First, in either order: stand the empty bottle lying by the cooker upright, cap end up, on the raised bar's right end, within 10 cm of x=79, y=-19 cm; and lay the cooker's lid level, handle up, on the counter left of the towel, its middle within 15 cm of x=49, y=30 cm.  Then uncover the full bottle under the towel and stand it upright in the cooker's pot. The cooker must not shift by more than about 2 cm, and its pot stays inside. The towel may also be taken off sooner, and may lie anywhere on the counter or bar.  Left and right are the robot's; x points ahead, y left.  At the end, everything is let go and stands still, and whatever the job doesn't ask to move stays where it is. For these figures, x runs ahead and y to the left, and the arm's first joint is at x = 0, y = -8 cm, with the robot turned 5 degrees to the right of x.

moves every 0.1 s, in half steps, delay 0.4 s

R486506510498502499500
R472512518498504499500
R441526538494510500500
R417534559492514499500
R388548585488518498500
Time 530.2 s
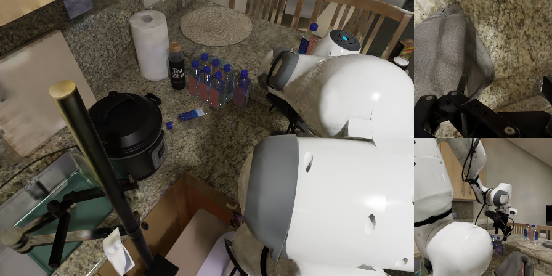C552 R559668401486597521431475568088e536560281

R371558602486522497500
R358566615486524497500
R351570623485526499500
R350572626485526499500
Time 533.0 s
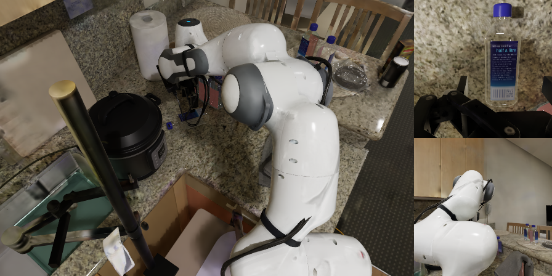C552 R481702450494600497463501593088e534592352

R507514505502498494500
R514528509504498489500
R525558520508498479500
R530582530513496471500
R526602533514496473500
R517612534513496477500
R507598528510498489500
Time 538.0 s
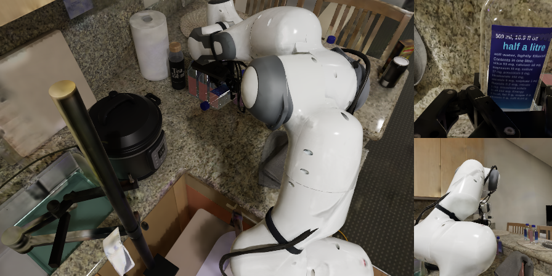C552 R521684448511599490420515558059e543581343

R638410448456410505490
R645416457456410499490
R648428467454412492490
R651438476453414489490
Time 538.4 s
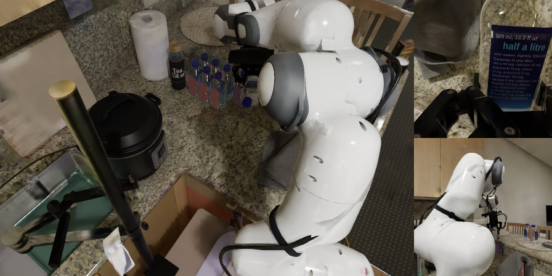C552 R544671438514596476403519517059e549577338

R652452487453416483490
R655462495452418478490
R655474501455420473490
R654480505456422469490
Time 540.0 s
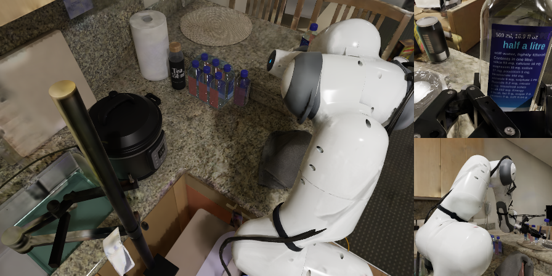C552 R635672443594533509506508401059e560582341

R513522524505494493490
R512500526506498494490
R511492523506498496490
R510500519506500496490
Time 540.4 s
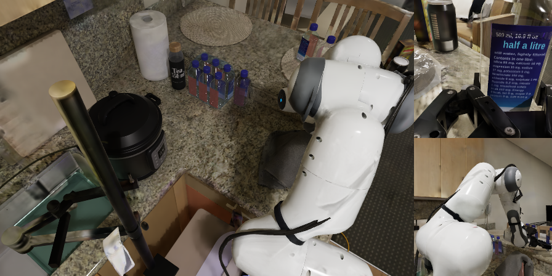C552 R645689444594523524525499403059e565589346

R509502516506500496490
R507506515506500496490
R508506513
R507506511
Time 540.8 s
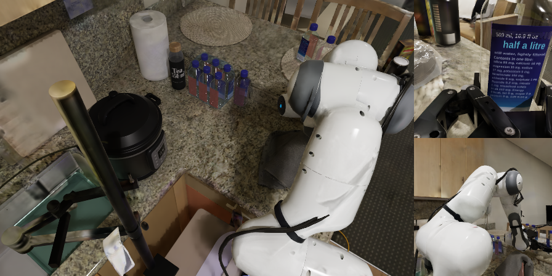C552 R646692445594522525526499404059e566591348

R507506511
R505504510
R505504510
R505504510
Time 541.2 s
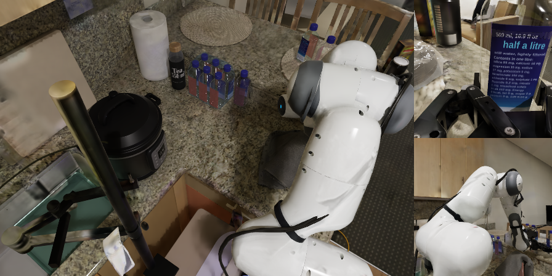C552 R646692445594521526527499404059e566592349

R505504510
R505504510
R502502505503500499490
R500500500500500500490
R500500500500500500529
R500500500500500500529
R500500500500500500529
R502494501501500498521
R503484503503500499512
R504480506
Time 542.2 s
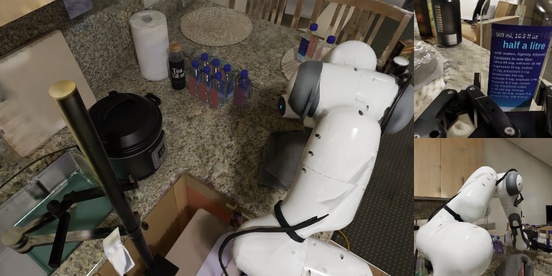C552 R646693445594521526527499404063e566592349

R504480506
R502482505
R501486503
R502492501
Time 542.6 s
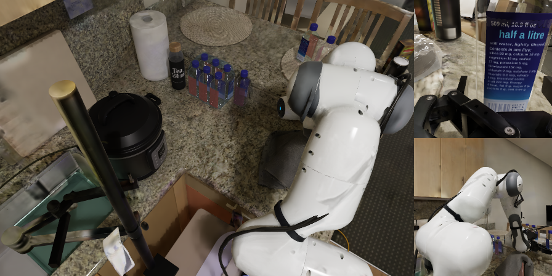C552 R646695445594522526527498404088e566593349

hold
hold
hold
R486492493
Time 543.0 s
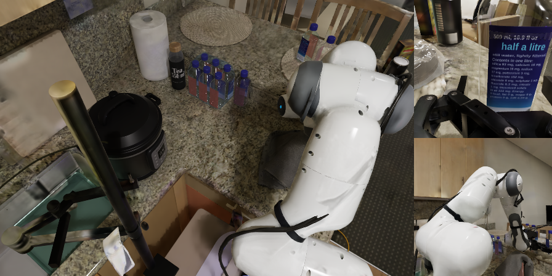C552 R646692446594521526527499404088e566592349

R470484489
R437464479
R407448470
R379430458497502503500
R363416450494502506500
R347404447486496516500
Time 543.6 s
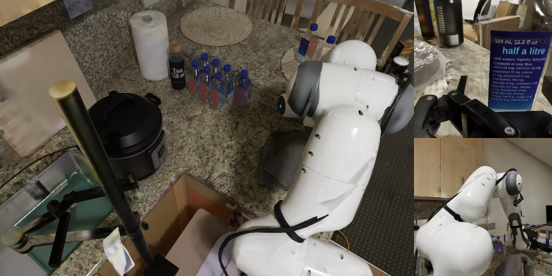C552 R645691446594521527528499404088e565591348

R340394444476492525500
R333390444471488534500
R330390447467482539500
R325396449466480541500
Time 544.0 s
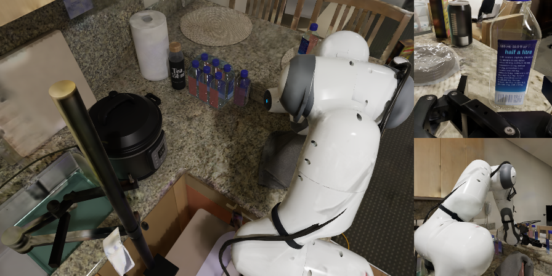C552 R629683445593524529530501404088e559583342

R322404450466478541500
R320416452466478541500
R316424455467478539500
R315434458469478540500
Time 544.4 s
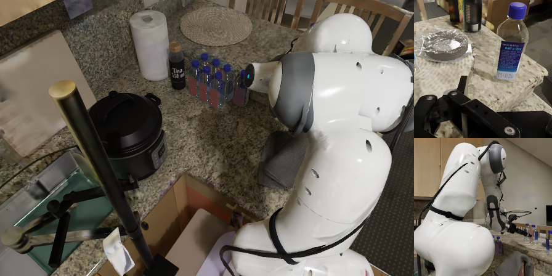C552 R604667441586542530535496406088e550570326

R313442460469476540500
R312450461469478538500
R313452464468480535500
R310458467468480535500
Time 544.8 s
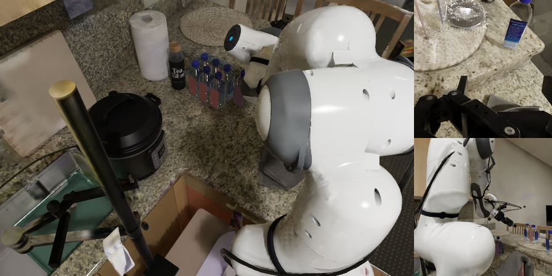C552 R577653437571563530545492411088e543562310

R305464469466480535500
R302472471467480533500
R301478473467480533500
R296490477469482533500
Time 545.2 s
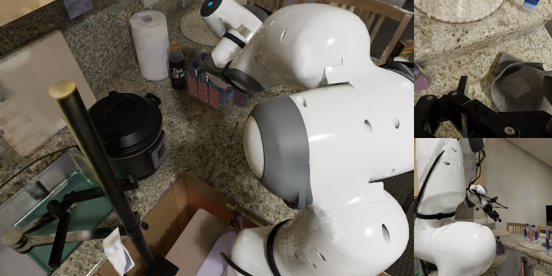C552 R548644432554579529555493417088e539561301

R294498481469482533500
R292508482469482531500
R292512482468482531500
R290518481468482531500
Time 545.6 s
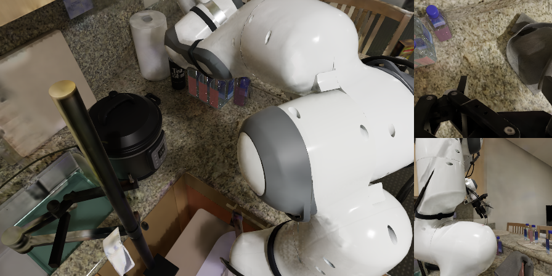C552 R520638427538589524563494423088e536561300

R288522480469484531500
R290524481470486530500
R291524479471488528500
R313522481474490525500
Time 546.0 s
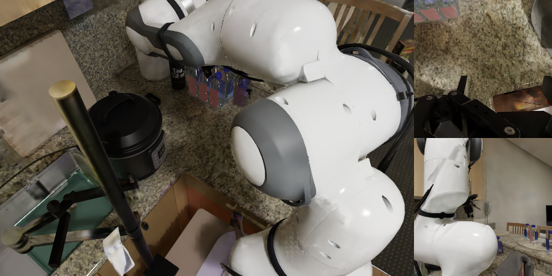C552 R490637423523596518570497429088e534562307

R336520483475492523500
R377514487478494520500
R410510489480496514500
R443504492483498511500
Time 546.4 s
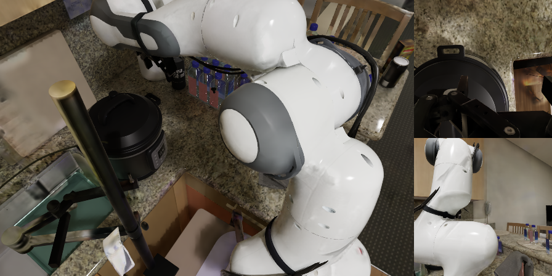C552 R462640420510599511576500434088e530567319

R463502491485498507500
R474500489487498506500
R479500486488498504500
R481500482488498504500
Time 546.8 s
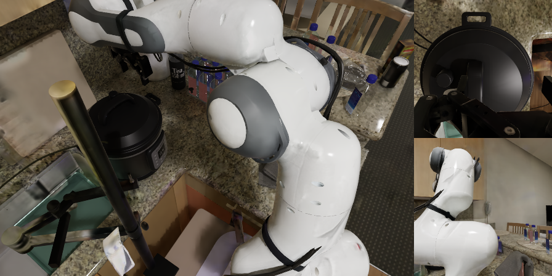C552 R445642420502600506577502437088e525572327

R481500482488498504500
R483502488490498503500
R489502494495498502500
R494502498
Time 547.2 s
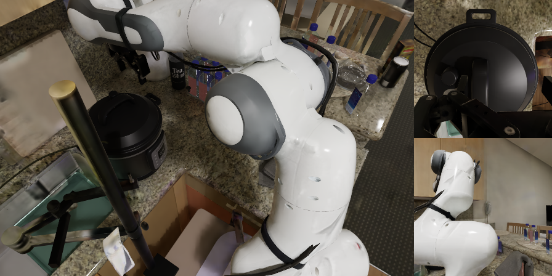C552 R444642420501600505577502437088e525573329

hold
hold
hold
hold
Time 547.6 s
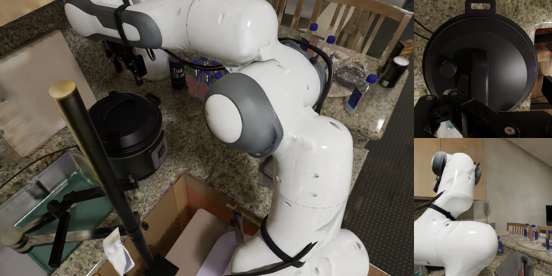C552 R442642418499600500577501437088e524574331

hold
hold
hold
hold
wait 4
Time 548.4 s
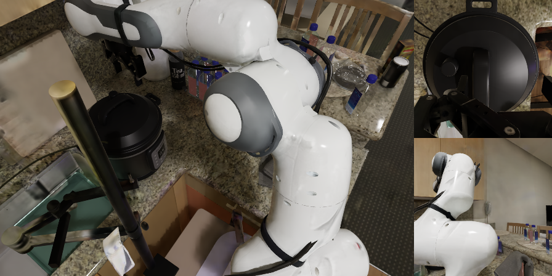C552 R441642418499600500578501437088e524575331

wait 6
R503502499
R488512493500500500494
R472522488500500500494
R441544476500500500483
R412562468500502500487
R408588473502504501485
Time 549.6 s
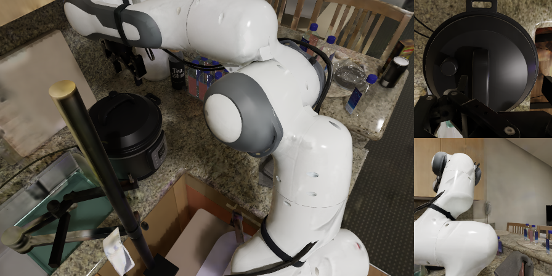C552 R441642418499600500578501437087e524575331

R417608487504504501495
R445602504506506502495
R467588516506506502500
R482562521506506502500
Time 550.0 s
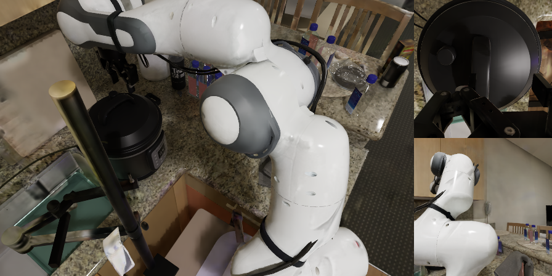C552 R435647413500600498579499439068e522575331

R486544521506506500500
R487528519506506500460
R485518518506506500460
R485512518508506501460
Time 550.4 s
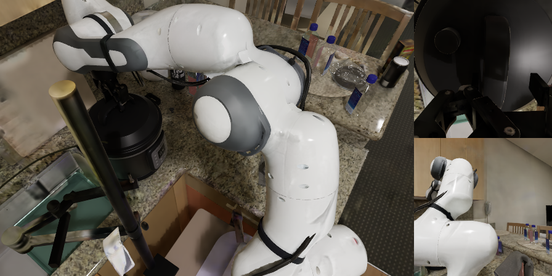C552 R428660409500600497580499439063e519578334

R485512518508506501460
R493514512505506498460
R500516506504506495469
R500516506502506494470
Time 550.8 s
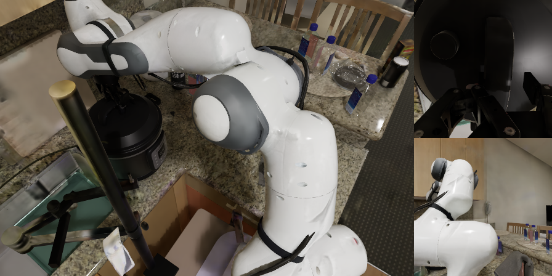C552 R428663410499600497579499439045e519579335

R500516506502506494470
R500516506502506494470
R500516506502506494490
R500516506502506494490
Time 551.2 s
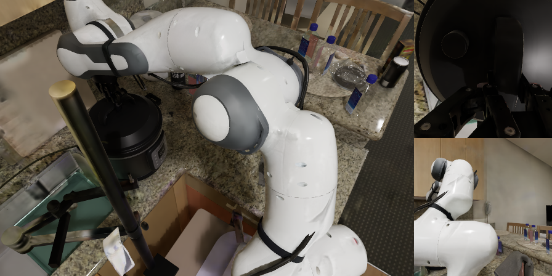C552 R427663411497600499579501439029e519579335

R500516506502506494490
R500516506502506494490
R500516506502506494490
R500516506502506494490
R500516506501506496490
R500516506501506496490
R500516506501506496490
R500516506501506496490
R500516506501506496490
R500516506501506496490
R500498506501506496490
R500482506501506496490
R502448507501506496490
R502414507501506496490
R521390512503506497490
R536374517504508499490
R578392526506510502490
R614418531503512503490
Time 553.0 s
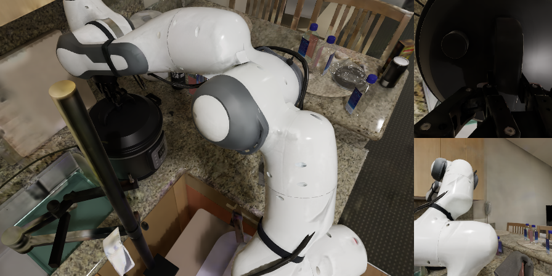C552 R427662411499600499579500439029e519579335

R652446534502514505490
R676468532501514503490
R683478530503512503490
R680480531507512505490
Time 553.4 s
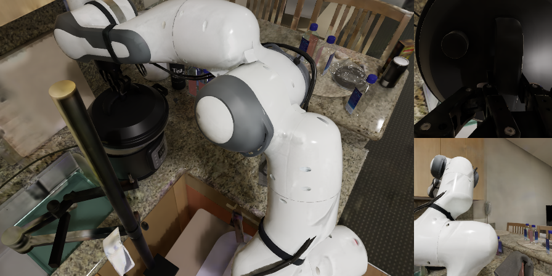C552 R435651414501600499576499436029e521576332

R672484531509512505490
R666488530511512506490
R653506530511510506490
R642522530511510506490
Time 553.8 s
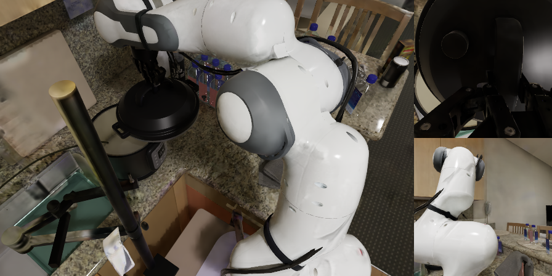C552 R461650420502600496571496430029e530570326

R622550527511508506490
R606570526511506506490
R577588524511504506490
R555598520509504505490
